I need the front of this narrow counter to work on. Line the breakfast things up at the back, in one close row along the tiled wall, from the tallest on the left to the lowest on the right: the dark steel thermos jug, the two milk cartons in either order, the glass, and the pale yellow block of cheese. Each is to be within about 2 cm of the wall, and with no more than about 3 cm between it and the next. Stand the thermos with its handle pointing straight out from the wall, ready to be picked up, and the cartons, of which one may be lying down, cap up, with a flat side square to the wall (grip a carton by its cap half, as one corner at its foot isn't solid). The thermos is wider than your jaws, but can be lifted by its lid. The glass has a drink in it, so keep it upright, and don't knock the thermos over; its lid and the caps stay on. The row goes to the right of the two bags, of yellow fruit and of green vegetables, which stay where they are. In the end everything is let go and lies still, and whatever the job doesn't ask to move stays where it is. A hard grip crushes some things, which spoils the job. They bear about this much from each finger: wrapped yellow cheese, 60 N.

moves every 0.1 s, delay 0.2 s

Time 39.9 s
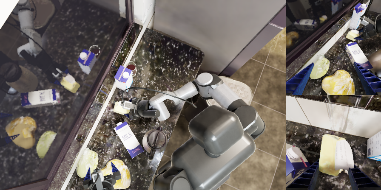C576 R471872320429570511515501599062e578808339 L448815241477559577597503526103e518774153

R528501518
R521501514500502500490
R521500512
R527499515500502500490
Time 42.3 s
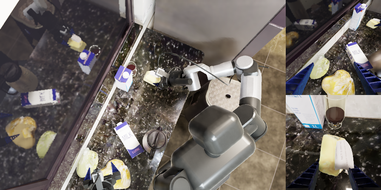C576 R515872369432570522532501595062e621794355 L448815241477559577597503526103e518774153

R498502533501503499490
R490502533500503500490
R492501526
R487502521501503499490
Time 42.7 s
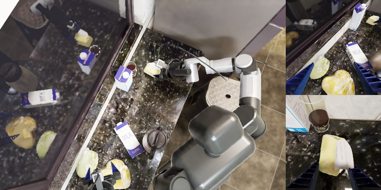C576 R514873382433570525536501593062e618791356 L448815241477559577597503526103e518774153

R479504520500503499490
R474502518
R479502518501503500490
R488501512
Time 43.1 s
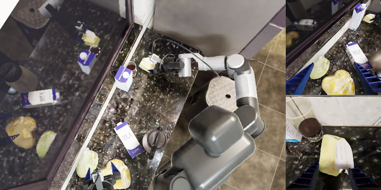C576 R505874391434571526539502592062e607792356 L448815241477559577597503526103e518774153

R490503508
R489504510
R490503508
R494504508
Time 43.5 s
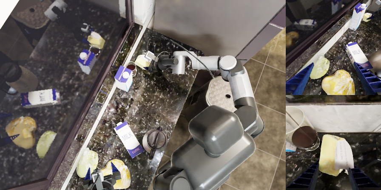C576 R500875394435570528540501592062e600793355 L448815241477559577597503526103e518774153

R495506507
R495505505
R497503505
R499504504
